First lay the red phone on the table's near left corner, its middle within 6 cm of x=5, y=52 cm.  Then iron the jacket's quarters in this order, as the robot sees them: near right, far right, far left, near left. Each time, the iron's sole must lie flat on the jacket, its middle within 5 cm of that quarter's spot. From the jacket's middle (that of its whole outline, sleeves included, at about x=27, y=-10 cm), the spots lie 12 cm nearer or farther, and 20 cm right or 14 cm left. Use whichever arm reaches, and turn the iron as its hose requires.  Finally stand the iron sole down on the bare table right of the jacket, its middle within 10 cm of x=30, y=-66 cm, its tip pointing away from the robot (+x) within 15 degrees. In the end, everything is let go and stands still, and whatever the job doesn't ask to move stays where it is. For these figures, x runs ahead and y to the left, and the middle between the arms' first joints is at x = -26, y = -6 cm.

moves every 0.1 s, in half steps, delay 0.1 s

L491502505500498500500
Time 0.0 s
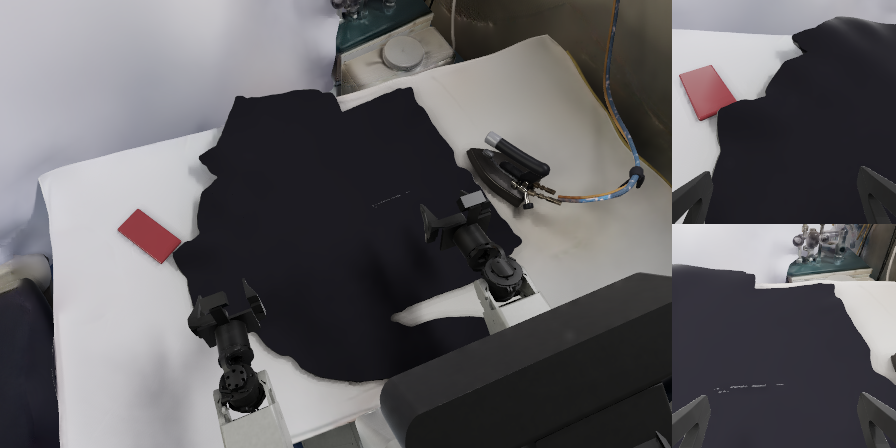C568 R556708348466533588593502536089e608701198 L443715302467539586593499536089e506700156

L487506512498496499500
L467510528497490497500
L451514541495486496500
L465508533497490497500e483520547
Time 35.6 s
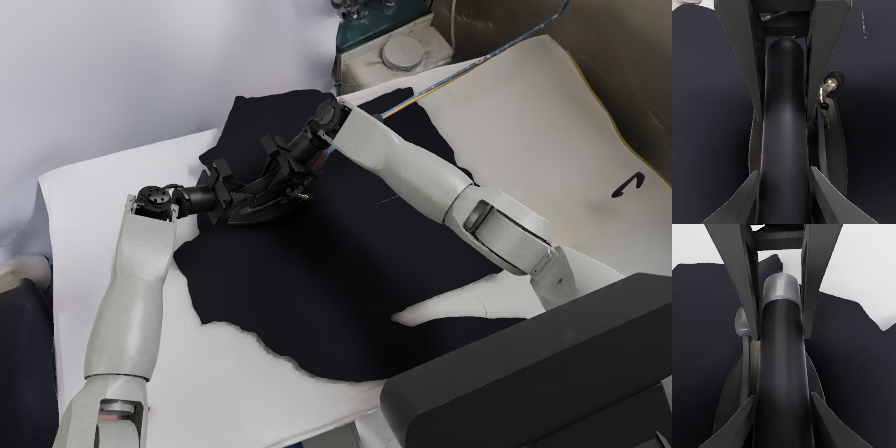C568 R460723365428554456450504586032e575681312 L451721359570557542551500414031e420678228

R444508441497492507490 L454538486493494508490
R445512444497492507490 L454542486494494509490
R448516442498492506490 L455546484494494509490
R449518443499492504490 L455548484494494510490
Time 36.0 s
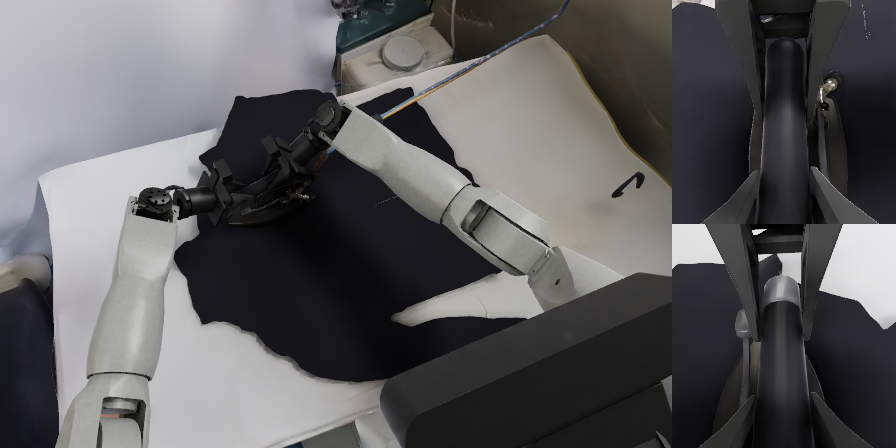C568 R460723365427552455450504586032e574681312 L451722359571556543551500414031e421679229

R451522444499492502490 L453548483492494510490
R456526444501494503490 L454550481491494512490
R458530444501494503490 L454554480491494512490
R460530445501494503490 L452554479491494512490
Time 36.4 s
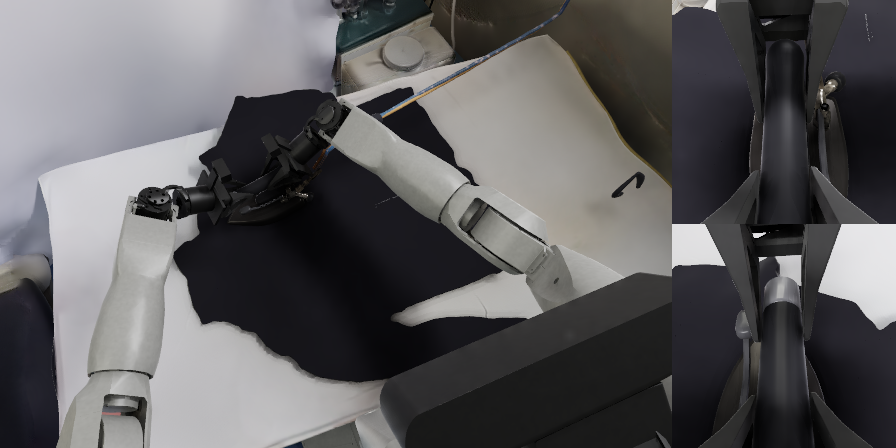C568 R459723366427551455450504586032e573680312 L451723360572555543551501414031e421679229

R458530444502494501490 L452554479490494513490
R458528444502494501490 L455554478490494513490
R458528442502492501490 L454554475488494513490
R458528442502492501490 L454552475488494513490
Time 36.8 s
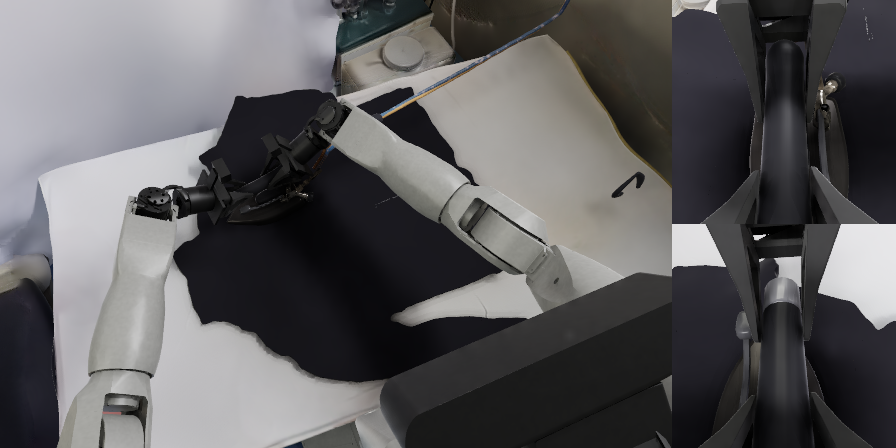C568 R459724366426551455450504586032e573680312 L451723360572554543551501414031e421679230

R458528442502492501490 L453552477488494513490
R458528442502494501490 L453554477488494513490
R458528442502494501490 L454554475488494513490
R458528442502492501490 L454552475488492513490
R458528442502492501490 L454552475490492513490
R452516436502492501490 L457542474488494513490
R446504429502490501490 L458532475488494513490
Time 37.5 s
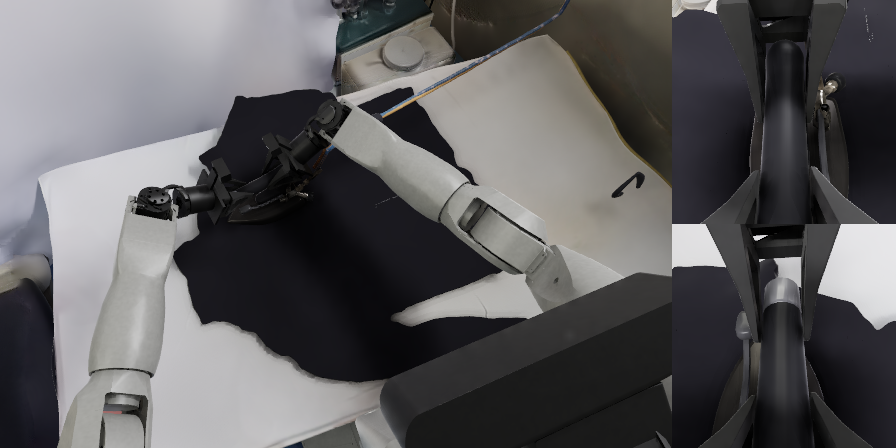C568 R459724366426551455450504586032e573680312 L451723361572554543551502414031e421679229

R450478426502490501490 L460506476488492513490
R453454423499488502490 L462478472489492511490
R465442398498484506490 L471466450493490508490
R471434379499482508490 L479462429494488509490
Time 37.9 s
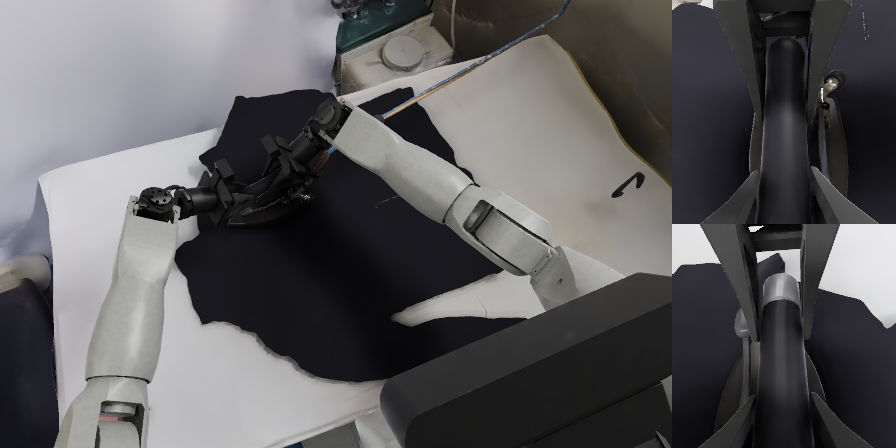C568 R461721364429554455450505586032e576681312 L452720358570557543552501415031e420679226

R479456364498482510490 L482486415493486508490
R481486359495482507490 L488514411491488505490
R480500367495482507490 L488528422491490505490
R481500365495480507490 L489524425491488505490
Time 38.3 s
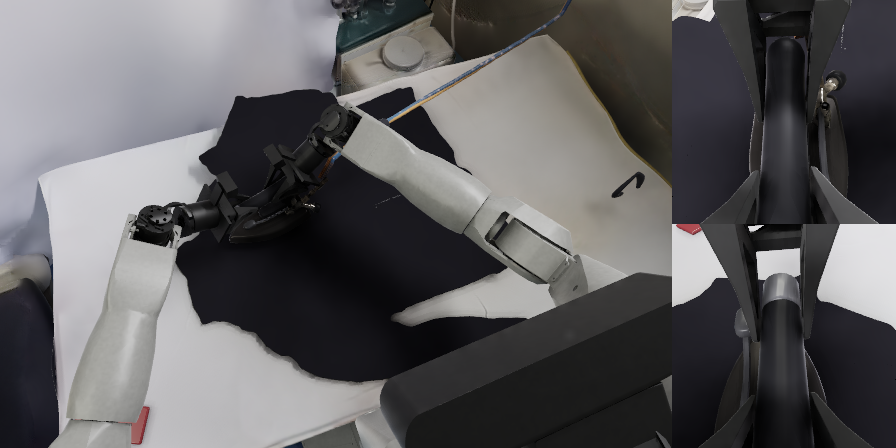C568 R465714352431554452446504584032e586685309 L456713346567557547556502417031e415678212

R481494363496480509490 L491522421493488508490
R480488367496480509490 L485520425493488508490
R481494363494482509490 L490524423491488507490e495492421
R484496358493480508490 L493526420491488507490e498492419
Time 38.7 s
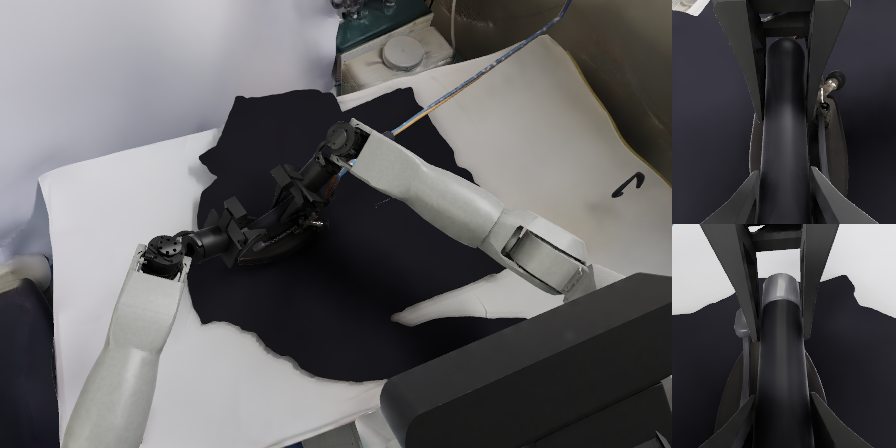C568 R469714341433554449442504581032e593689305 L461713334565557550560502420031e414677198

R484496362494480509490 L493528426491488507490
R486500357493480508490 L494528422491488507490
R486498352493480508490e509534450 L496530419491490507490
R484494356493480508490 L491528425490490509490
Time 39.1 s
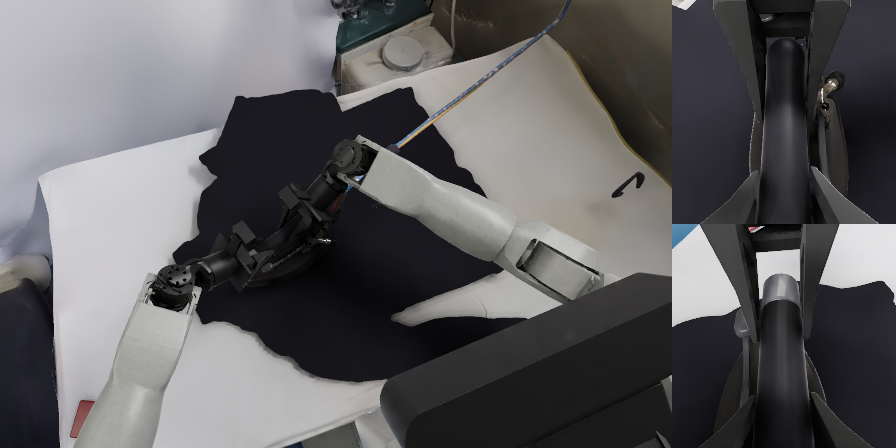C568 R473714331435554446438505578032e599691301 L465713323563557553564501423031e414677187

R485498354493482508490 L496530423491492507490
R489502349493480508490 L500536418490492509490
R488502351493480508490 L498538424488492508490
R484522356491484507490 L496560429488494508490
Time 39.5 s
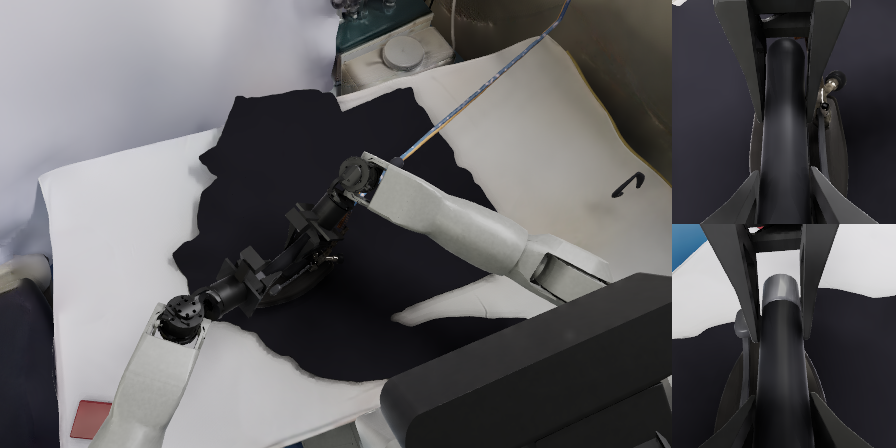C568 R478714318438554443434504575032e606694296 L471713310560556557567502426031e414673174

R481536365490486509490 L490576438488496508490
R474534376490486509490 L485572451488496508490
R469528389490486509490 L480568464488498508490e509500478
R463524399492486510490 L474564474490498509490e510504487
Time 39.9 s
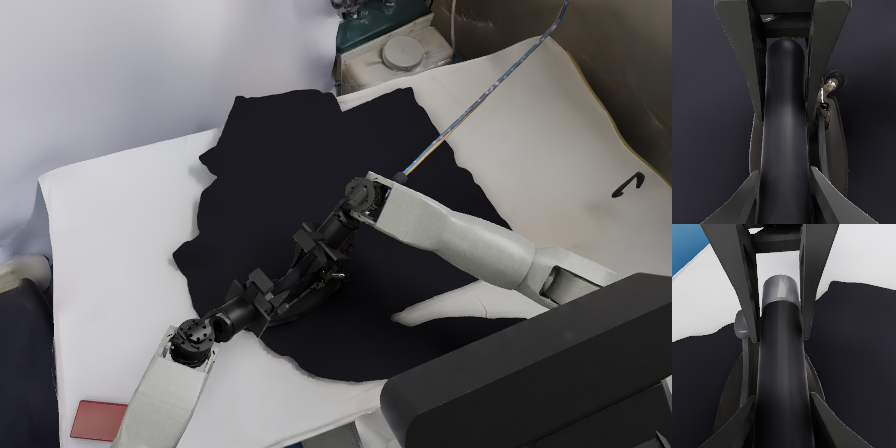C568 R481720311438553442434505575032e610696291 L474719303560556557568501427031e415671168

R463524403492486510490 L474564479490498509490
R465524400491486507490 L475564477487498510490
R465524404491486507490 L474562474487498510490
R465522409491486505490 L471560475487498510490
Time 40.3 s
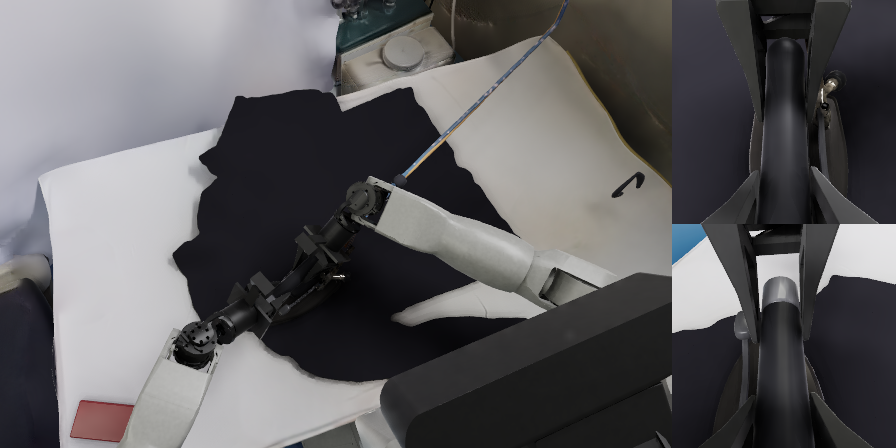C568 R481723311438553442434503575032e610696290 L474722303560555558568501427031e417673168

R467524411494488504490 L472562474487498512490
R467524409494488504490 L470562473487498512490
R468528412494488504490 L467562474486496514490
R471532415495488502490 L467566474486496514490
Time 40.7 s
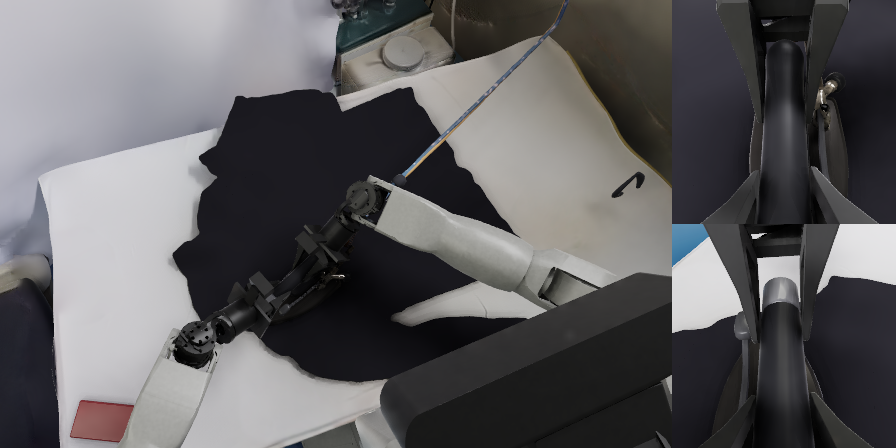C568 R481723311437552442433503575032e610696290 L474722304561554558568501427031e417673168

R472536418495490502490 L466570471486496514490
R472538418496490500490 L466570471485496516490
R473536416496490500490 L465570469483496515490
R473536416496490500490 L465570469483496515490
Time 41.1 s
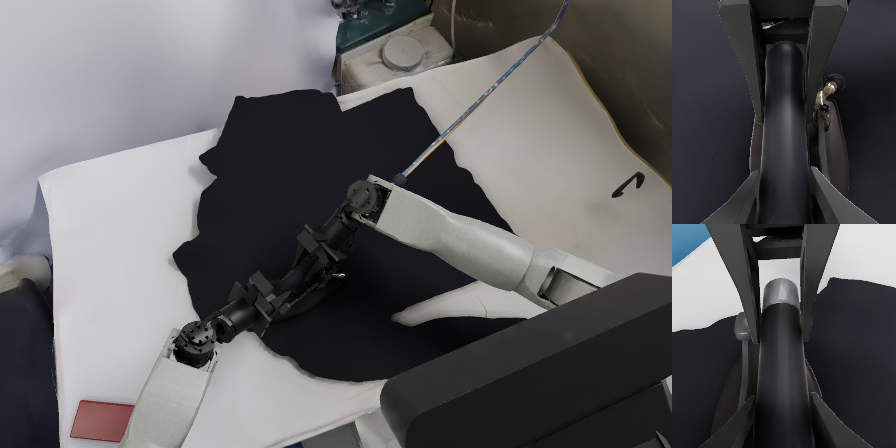C568 R481723312437551441433503574032e610696291 L474722304562553558568502427031e417674168

R471536415496490500490 L465570469483496515490
R471536415496490500490 L465570469483496515490
R471536415496490500490 L465568469483496515490
R472536413496490499490 L465570469483496515490
R472536413496490499490 L465570469483496515490
R472536413496490499490 L465568469483496515490
R470528408496490500490 L467562470483496515490
R468522403496488500490 L467556470483496515490
R464512397495488502490 L468548472483496515490
R460502389494486504490 L471540471483496515490
R463490393492486503490 L473528470484498513490
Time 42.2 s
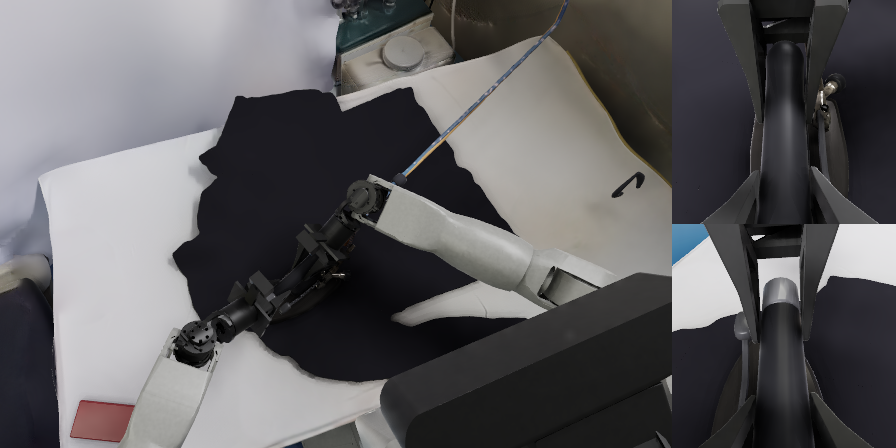C568 R481723312437552442433503575032e610696291 L474722305561553558568502427031e417674168

R465478393491486505490 L474516473485498511490
R477456411491486505490 L486488486487498510490
R490438427491486505490 L497466501489498511490
R505446450491488505490 L510476519492498510490
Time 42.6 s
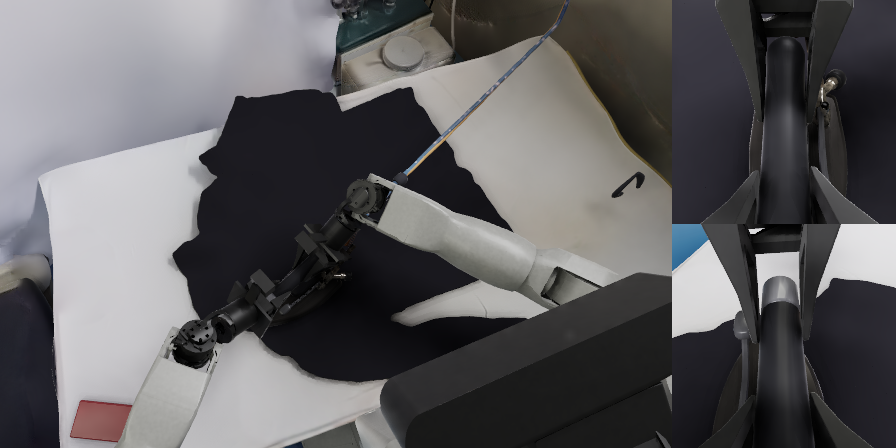C568 R482719311438554442434504575032e611695291 L475718303560556557569500427031e416673168

R513466467493490506490 L520492532494500509490
R516484470493490506490 L525504534495500507490
R519494473491490505490 L529512535493500506490
R521500480492492503490 L530516538493502506490
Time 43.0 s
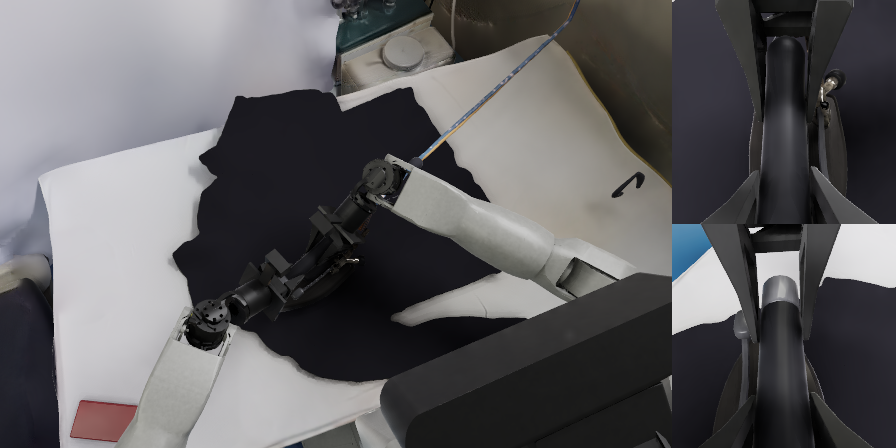C568 R489713318438554443434503575032e616693294 L481712310560556556568500427031e418677175

R521504485494494504490 L531516540495502507490
R522502489494494504490 L530514542495502507490
R524502494494494504490 L530514542496502505490
R524504494494496504490 L530516542496502505490
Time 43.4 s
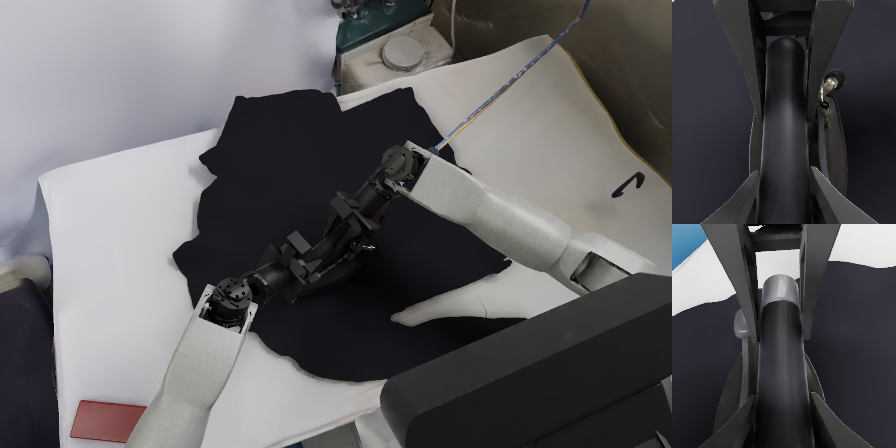C568 R499713327437554444436504577032e622690296 L491712319562557554566500425031e423685186

R525502497496496505490 L536512545496504505490
R525504497494496504490 L541510549497504503490
R522504498494494504490 L541508549e537528558
R523504501496494505490 L543506549499502502540
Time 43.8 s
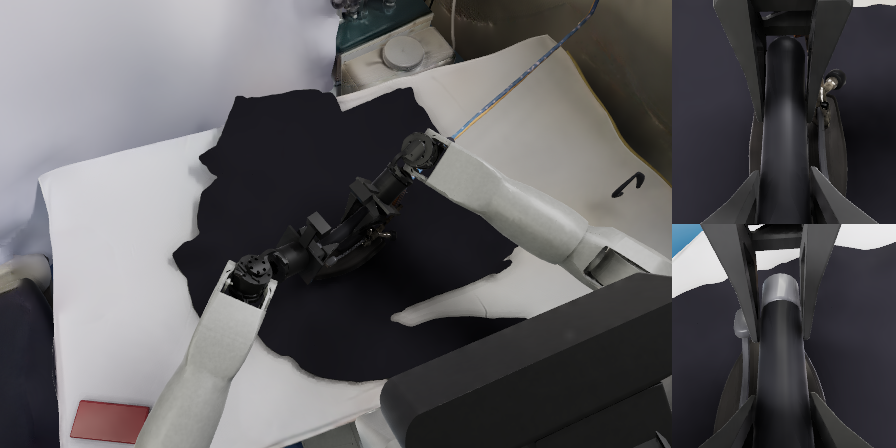C568 R508714335435554447439505579032e628687297 L500713328563558552563500423031e429690198

R526504504496496505490 L547504549499504502540
R525502503496496505490 L543502549499504502540
R523488496493492506490 L536500545499500504535
R521480496493490508490 L531504536498498506521
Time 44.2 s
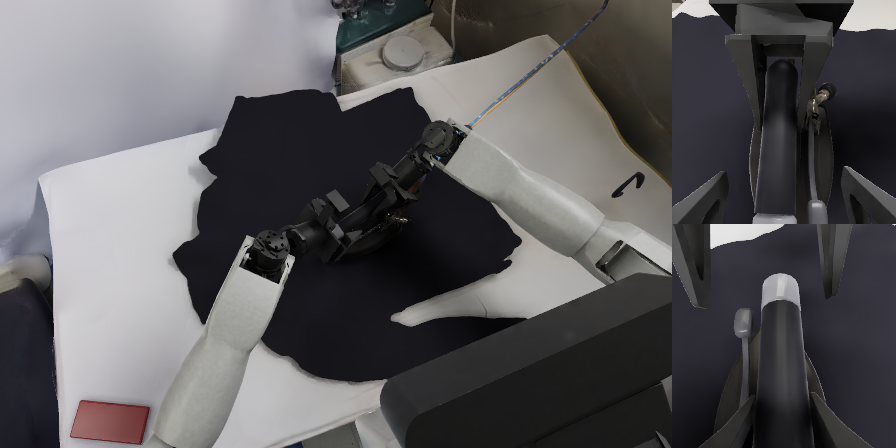C568 R518717346434557452444504583032e632684297 L508708338566555550560500420075e434694209

R524480505493492508490 L528500533498496506510
R529484518495492507490 L518490520498496506500
R535484525498492506490e515476521 L508478512498498506500
R536484529499494504490e517472522 L501472507497498507500
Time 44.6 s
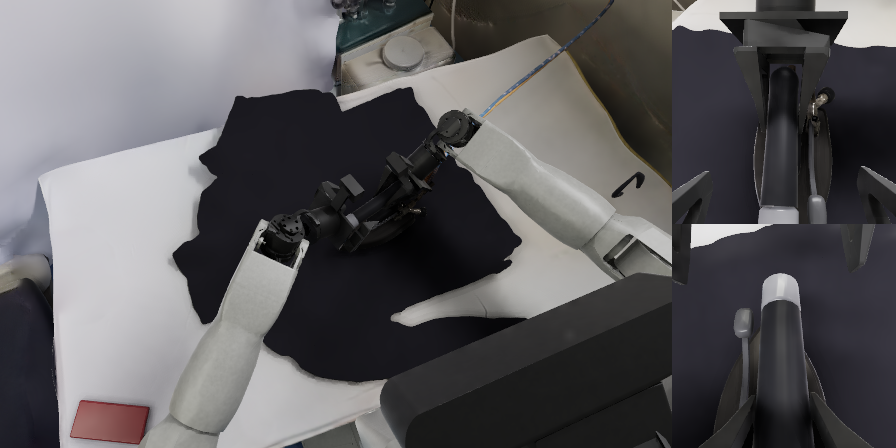C568 R526717353433556451444505583032e635682299 L515704342567555550560499420089e438695216

R526482517499494504490 L495482507497496507500
R530484521499500504490 L497484503498496506500
R537484521498506506490 L500484500
R542488523498508506490 L500484500e488490513
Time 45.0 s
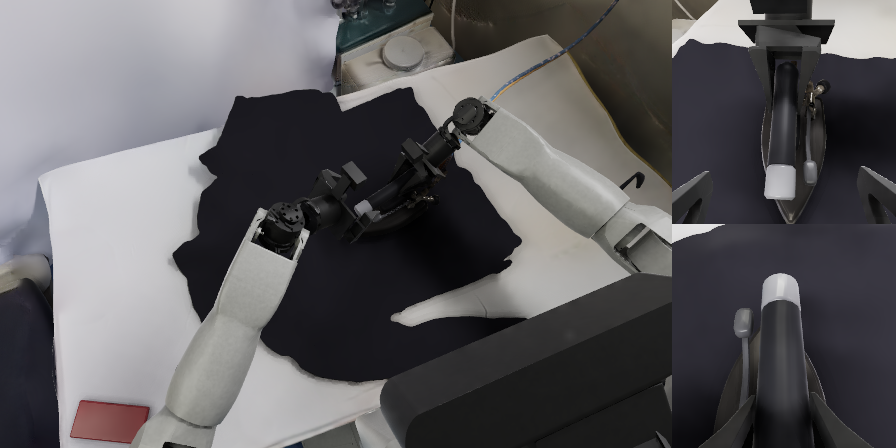C568 R533716360432556453446505584032e639677301 L514696344565556551561501421089e437693220

R551492524499514504490e542480491 L498492499e487488512
R558494527497520503490e550478483 L491496505498498506500
R550492520497520503490 L488510502497496507500
R550492516497522503490 L489520500496496505500
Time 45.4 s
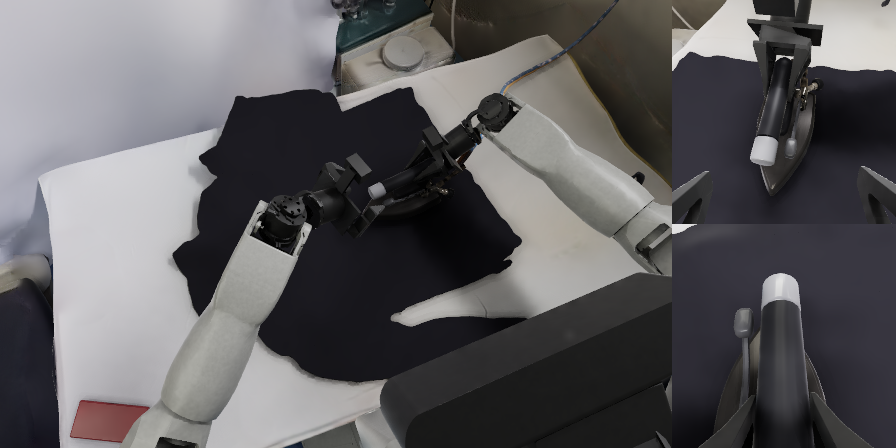C568 R544716368425556465460504591032e646674299 L516689344567555550560501420089e435692223

R551492514499524504490 L492526499496496505500
R534492501498516506490 L492526499496496505500e488492497
R540494501497518503490 L492526499496496505500e483490500
R548490510498526506490 L487528499495496507500
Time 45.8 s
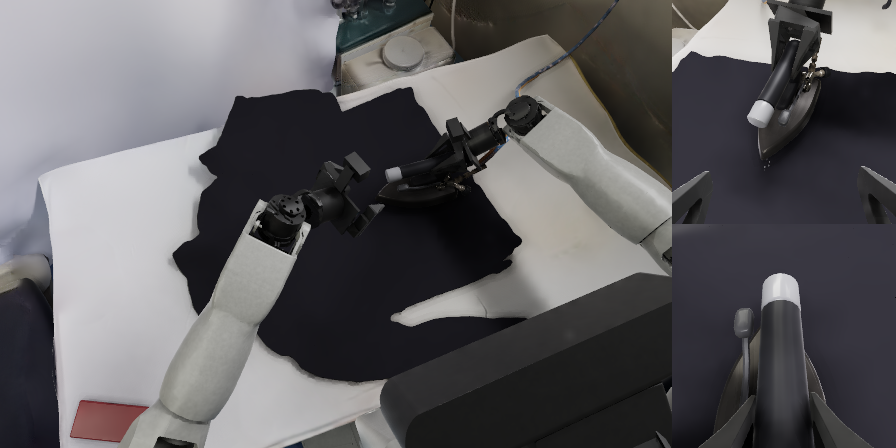C568 R554717374420556480478504597032e654671294 L516689343567555550560499420089e434691223

R530488501500516506490 L488524504497496507500
R540490503499516502490 L493516501
R543490506499522504490 L498512499
R552488510501530507490 L498508499
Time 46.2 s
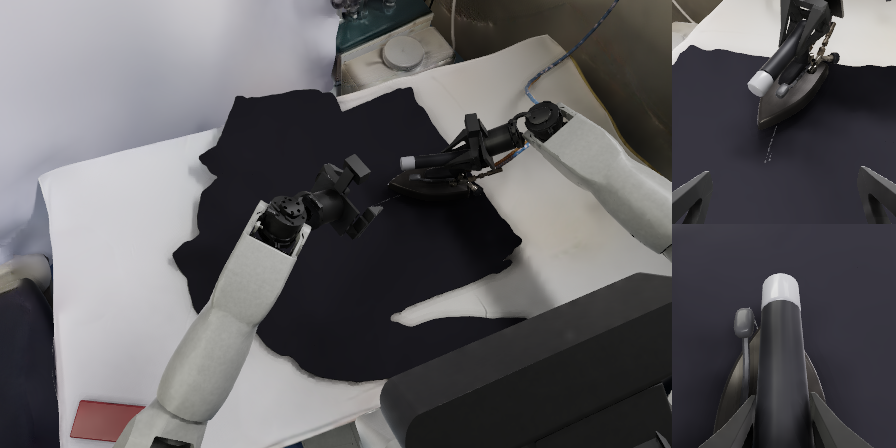C568 R563717379418556495497505600032e661669288 L515691344565557550561500421089e433690223

R560492511500532504490 L498506499e480486503
R558494510501532503490e534494447 L498504499e476482506
R553494506500530504490e527500448 L496498500
R546494503501530507490 L496494505
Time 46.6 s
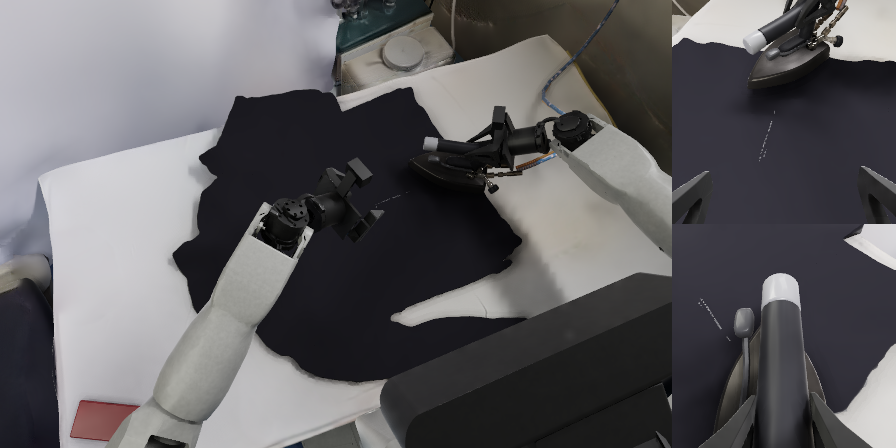C568 R578717386420557520526504596032e668667280 L515692343565558549561499421089e431689223

R542494504501530507490
R543494506502528505490 L505502498
R546490510504530506490 Le481484505
R546484514504530506490 Le478482506
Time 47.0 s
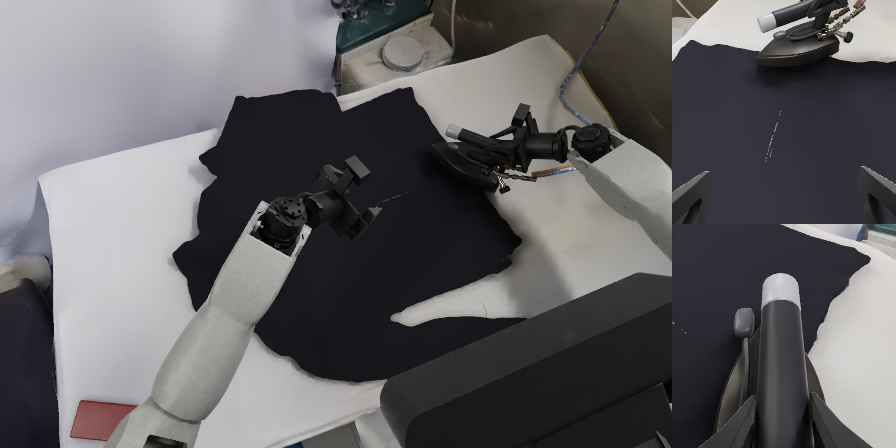C568 R590718390428558540551504586032e672667271 L515692343565558550561500421089e430688223

R545482516507530505490 L493498501
R546482519507530505490 L494496504
R546482519507530505490
R518482509507514505490 L505504498e483484504
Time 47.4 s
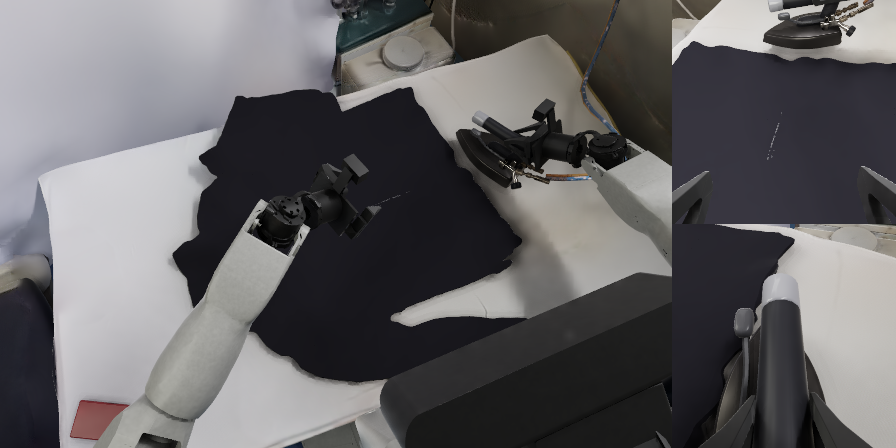C568 R604719395443558558573504569032e672670263 L514691344565558550561500421089e428686224

R519480512509514506490e486526477 Le479482504
R529474520510518506490e479530477 L496498500
R526472521511516504490 L491496505
R535476525510518502490
